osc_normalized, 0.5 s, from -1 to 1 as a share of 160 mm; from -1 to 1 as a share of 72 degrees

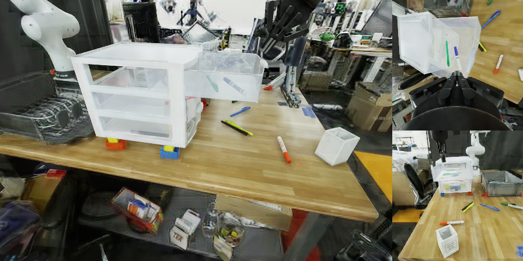R 527 160 343, 24 42 -87, -30 -82 -48, 1. Camera 126 536 423, 76 -35 -55, -41 -91 1

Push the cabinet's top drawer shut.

[0.039, -0.215, -0.523, 0.318, -0.123, -0.093, 1.00]
